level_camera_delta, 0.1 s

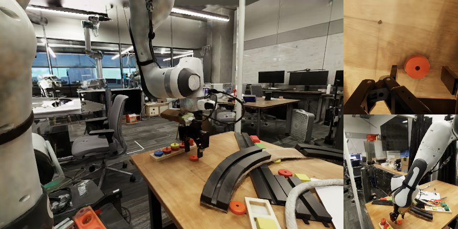R 75 280 601, 2 100 -2, -60 3 80, 62. Camera 305, -1 21 98, 100 3 0

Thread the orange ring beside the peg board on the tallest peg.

R500509498501499502501
